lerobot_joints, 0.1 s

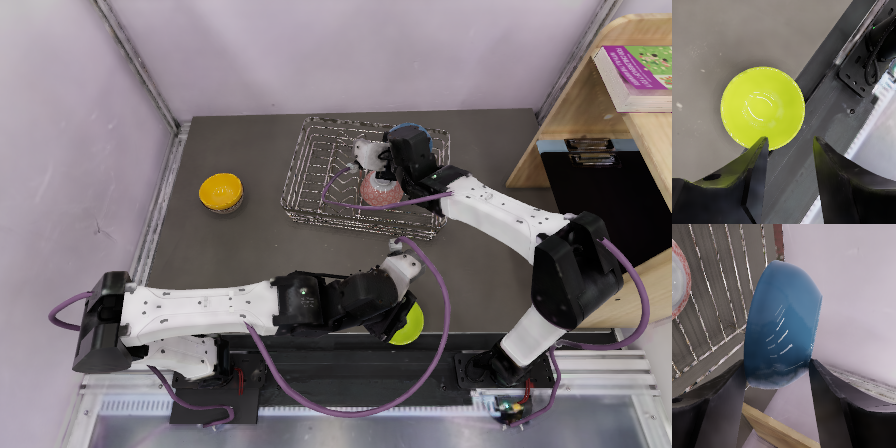R joints 33 97 72 -6 24 -64, 454 -126 200, 86 9 -50, 51 -16 85, 50. L joints -81 79 60 -23 -13 -28, 82 -68 172, 32 -68 -65, -78 -59 23, 35. Camera -110 20 854, 49 3 -87, 0 -100 -4
{"right_j1.pos": 33.4, "right_j2.pos": 97.4, "right_j3.pos": 71.7, "right_j4.pos": -6.2, "right_j5.pos": 24.4, "right_j6.pos": -64.4, "right_grip.pos": 57, "left_j1.pos": -80.9, "left_j2.pos": 78.7, "left_j3.pos": 59.9, "left_j4.pos": -23.2, "left_j5.pos": -12.8, "left_j6.pos": -27.6, "left_grip.pos": 39}

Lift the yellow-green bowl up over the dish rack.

{"right_j1.pos": 31.2, "right_j2.pos": 102.4, "right_j3.pos": 73.2, "right_j4.pos": -4.8, "right_j5.pos": 27.1, "right_j6.pos": -74.2, "right_grip.pos": 10, "left_j1.pos": -90.4, "left_j2.pos": 92.9, "left_j3.pos": 72.6, "left_j4.pos": -32.1, "left_j5.pos": -27.1, "left_j6.pos": -22.8, "left_grip.pos": 40}
